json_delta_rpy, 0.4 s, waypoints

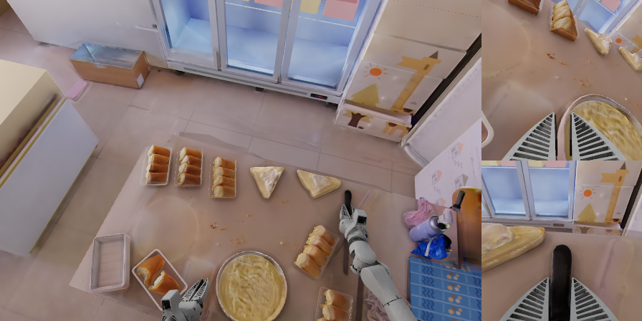R 555 -440 18, 80 -15 -58, -18 -98 0, 25. L 222 174 104, 71 -32 -63, 1 -88 47, 18. Camera 72 35 1294, 49 1 -87, 1 -100 0

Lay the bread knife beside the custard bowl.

{"right": {"position": {"x": 0.4, "y": -1.0, "z": 70.0}, "rotation": {"roll": 0.0, "pitch": 0.0, "yaw": 0.1}, "grip": 0.00}, "left": {"position": {"x": 0.0, "y": 0.0, "z": -0.1}, "rotation": {"roll": 0.0, "pitch": 0.0, "yaw": 0.1}, "grip": 0.17}}
